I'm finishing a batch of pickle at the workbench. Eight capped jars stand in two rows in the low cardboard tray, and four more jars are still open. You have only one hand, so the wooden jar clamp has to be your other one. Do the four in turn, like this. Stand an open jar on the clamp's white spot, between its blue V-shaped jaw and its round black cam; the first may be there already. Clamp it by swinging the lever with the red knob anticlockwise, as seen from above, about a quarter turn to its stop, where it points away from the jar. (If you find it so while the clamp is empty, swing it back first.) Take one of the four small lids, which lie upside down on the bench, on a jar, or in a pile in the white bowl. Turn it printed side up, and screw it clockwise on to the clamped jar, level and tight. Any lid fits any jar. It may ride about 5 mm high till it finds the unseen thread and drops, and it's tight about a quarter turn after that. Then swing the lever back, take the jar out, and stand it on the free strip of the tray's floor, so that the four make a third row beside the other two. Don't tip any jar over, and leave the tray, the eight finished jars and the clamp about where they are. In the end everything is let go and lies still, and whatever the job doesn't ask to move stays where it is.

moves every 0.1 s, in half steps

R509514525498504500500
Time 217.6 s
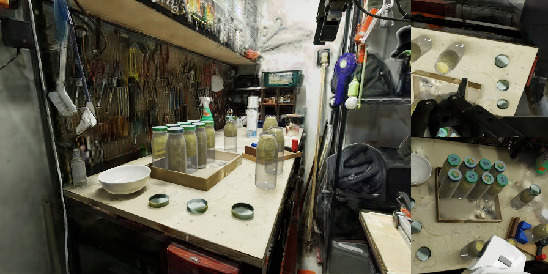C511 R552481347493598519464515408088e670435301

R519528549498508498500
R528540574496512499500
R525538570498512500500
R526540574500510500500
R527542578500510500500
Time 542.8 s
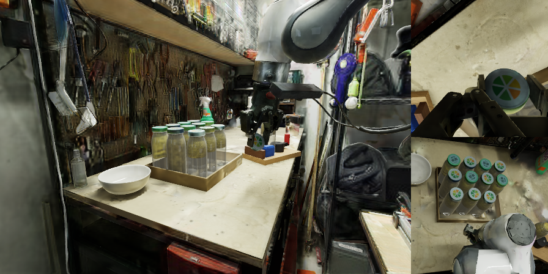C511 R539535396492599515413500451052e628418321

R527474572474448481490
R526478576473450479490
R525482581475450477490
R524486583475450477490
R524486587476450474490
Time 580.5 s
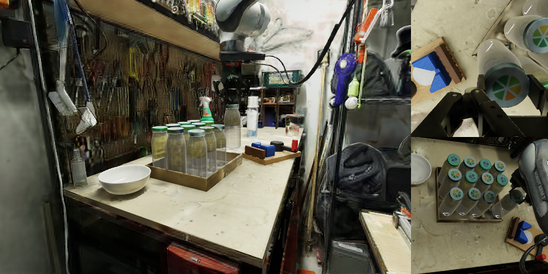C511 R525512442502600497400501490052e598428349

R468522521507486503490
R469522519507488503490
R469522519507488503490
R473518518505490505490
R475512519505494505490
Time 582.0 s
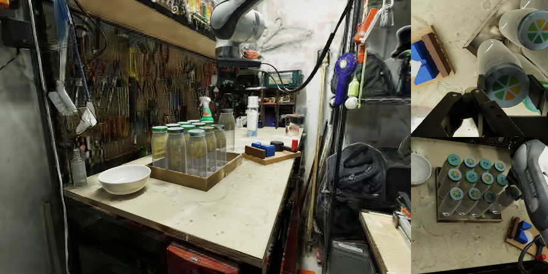C511 R520516444500600500402500483052e595430351

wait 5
R501500496
R501500496
R501500496
hold
hold
hold
R499522496
R497538495
R495552495
R496546499
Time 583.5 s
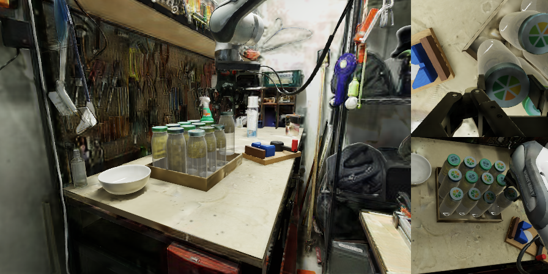C511 R520519443501600498402501483052e594431351

R494542501
R495536503
R495530503
R495528503
R495526503
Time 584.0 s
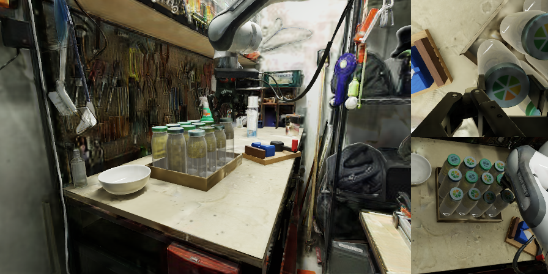C511 R520525443501600498402501483052e592432352

R495526503
R496526501
R496524501
R496520503
R496514503
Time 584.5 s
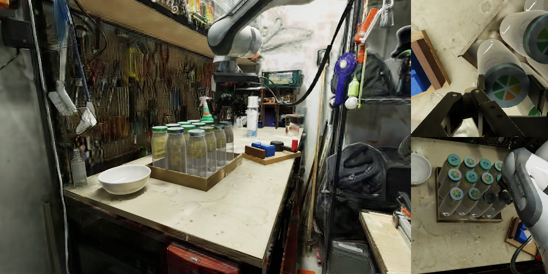C511 R519528443501600498402501483052e592432353

R498510502
R498506502
R498506502
R500504500
hold
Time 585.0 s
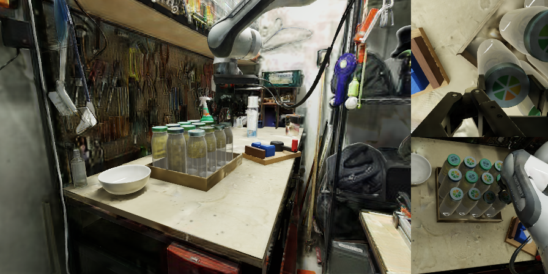C511 R519529444500600499401500483052e592432353

hold
hold
hold
hold
hold
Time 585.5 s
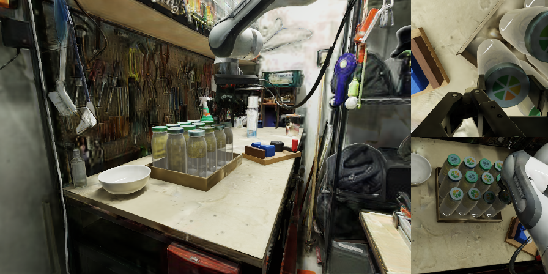C511 R519529444500600500401500483052e592432352

hold
hold
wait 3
R500500498500500498514
R500500498500500498512
R500498500500500498512
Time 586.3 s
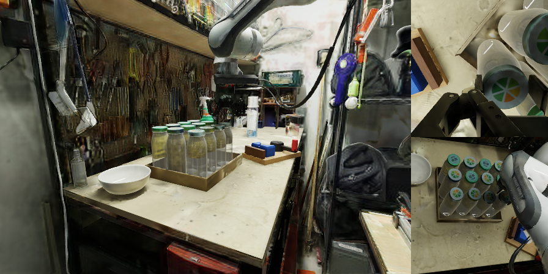C511 R518529443500600500402500482060e592432352

R502498502500500498507
R507456503
R509414502
R523380495
R539362490
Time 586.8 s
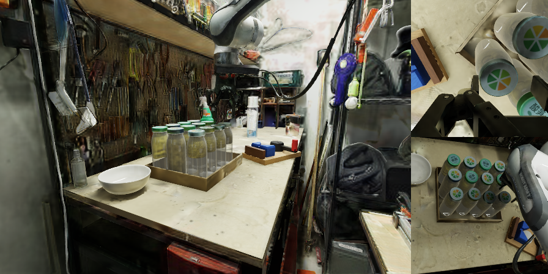C511 R519518442498600499402498482064e595430350

R558360484501502496524
R569364477501502494524
R556408482501502494522
R535448491501504494513
R518486500502504491500
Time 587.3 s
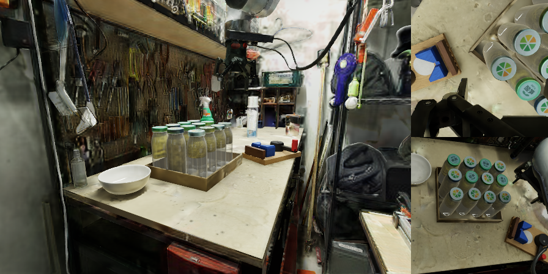C511 R526497438496600499402496481088e605424345

R511508506502504491500
R509514506502504489500
R508512509502504491500
R506508509501504494500
R504504507
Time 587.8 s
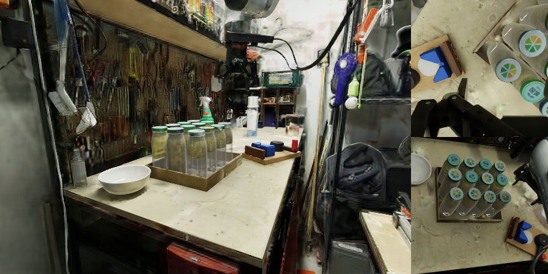C511 R528499438499600500402499482088e605424345

R501500506
R499496504
R497494505
R496494503
R496496503
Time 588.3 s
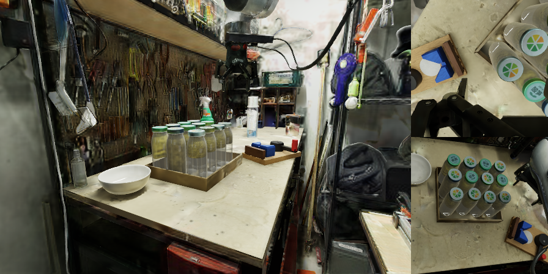C511 R528498438500600500401500483088e604425345

hold
hold
hold
hold
hold
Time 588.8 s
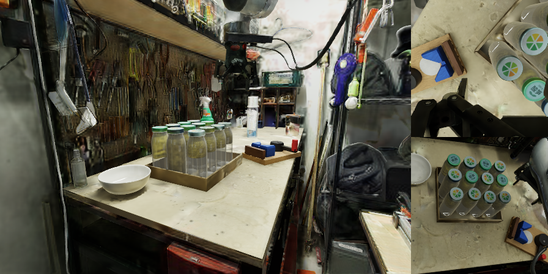C511 R528498439500600500401500483088e604425346

hold
hold
hold
hold
hold
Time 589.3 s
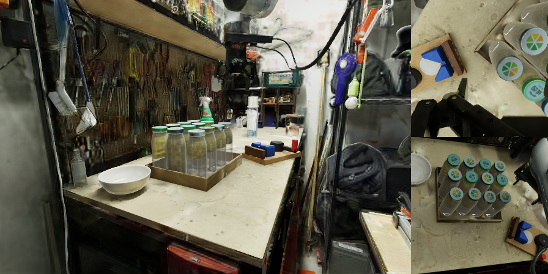C511 R528498439500600500401500483088e604425346

hold
hold
hold
hold
hold
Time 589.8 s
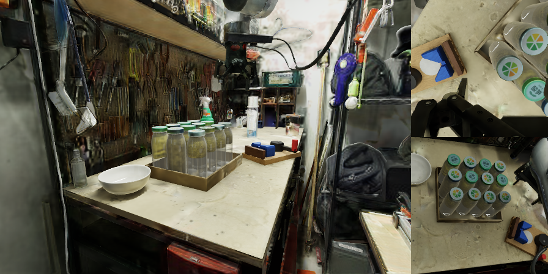C511 R528498439500600500401500483088e604425346

done
